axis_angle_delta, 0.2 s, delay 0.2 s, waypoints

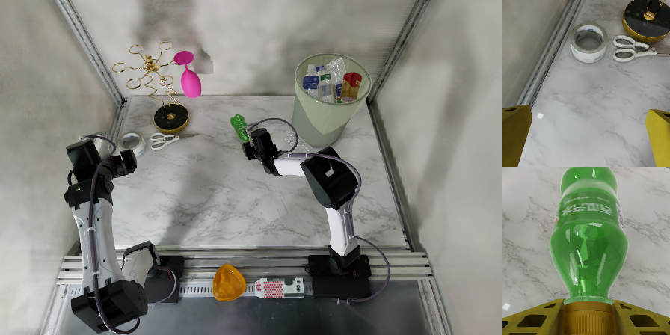R 465 -15 61, 75 34 -57, 42 -91 1, 28. L 273 403 251, 74 23 -63, 30 -96 0, 81. Camera -166 -6 965, 50 -1 -87, -1 -100 1

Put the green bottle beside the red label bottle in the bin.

right position: -1.5 -7.6 16.4; rotation: -0.99 -0.09 0.13 15.3; gripper: 2.1
left position: 0.0 -0.1 0.0; rotation: -0.34 -0.08 -0.94 0.5; gripper: 8.2
